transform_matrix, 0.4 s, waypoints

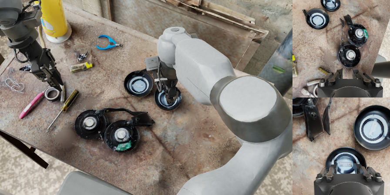R 561 -109 16, 0 0 -100, 85 53 0, 43. L 405 187 171, -14 -41 -90, -88 -37 30, 25. Camera 102 -208 960, 41 16 -90, 36 -93 0
right matrix: -0.531 0.847 -0.003 0.561 0.847 0.531 -0.003 -0.109 -0.001 -0.004 -1.000 0.016; gripper: 0.043
left matrix: 0.452 -0.881 -0.137 0.405 -0.837 -0.366 -0.407 0.187 0.308 0.298 -0.903 0.171; gripper: 0.025

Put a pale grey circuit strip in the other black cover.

right matrix: -0.531 0.847 -0.006 0.562 0.847 0.531 0.003 -0.109 0.006 -0.003 -1.000 0.013
left matrix: 0.451 -0.883 -0.132 0.405 -0.837 -0.367 -0.407 0.187 0.311 0.294 -0.904 0.171; gripper: 0.026
